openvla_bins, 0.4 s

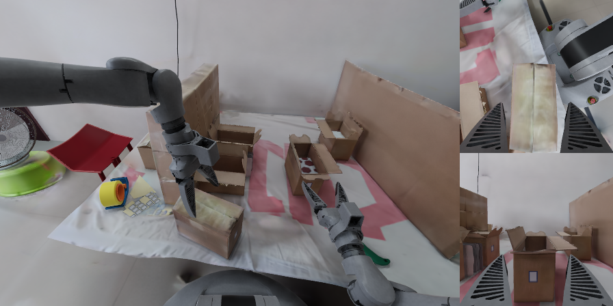R 345 121 705, 3 -62 78, 100 2 -2, 119. L -77 138 570, 23 83 50, -44 55 -71, 119. Base. Camera 669, 1 -79 -62

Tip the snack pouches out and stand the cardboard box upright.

128 135 143 130 128 128 255 128 128 128 128 128 128 252 128 128 128
